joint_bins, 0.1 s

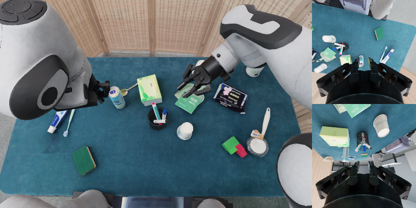R joints -18 15 17 -116 39 92 2, 456 -99 235, -46 69 -56, -86 -50 9, 30. L joints -19 -37 8 -145 6 108 107, 352 194 342, 1 1 -100, -24 97 1, 30. Camera 149 -14 852, 37 3 -93, 7 -100 0

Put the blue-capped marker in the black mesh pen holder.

129 128 127 128 128 128 128 91 128 128 128 128 128 128 128 89
